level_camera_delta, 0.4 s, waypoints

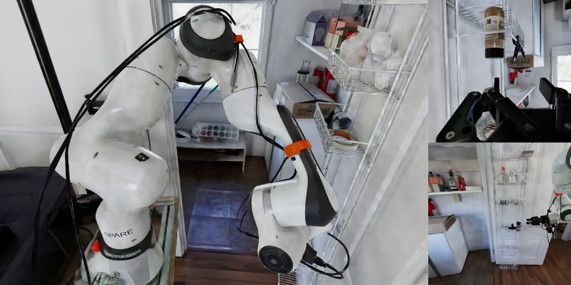R 307 548 540, 52 31 79, -83 -1 55, 64. Camera 631, 1 53 85, 100 -1 0

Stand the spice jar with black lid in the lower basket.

R498498501500499499499
